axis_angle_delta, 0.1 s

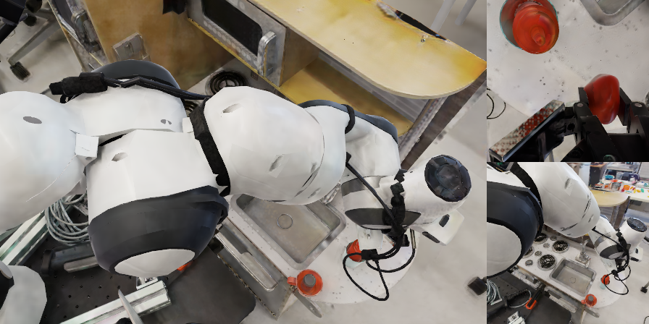R 685 -320 87, 18 11 -98, 57 80 20, 32. Camera 242 -355 897, 33 38 -87, 76 -65 0

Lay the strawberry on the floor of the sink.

position: -2.8 4.9 3.6; rotation: -0.10 -0.12 0.99 10.9; gripper: 0.0
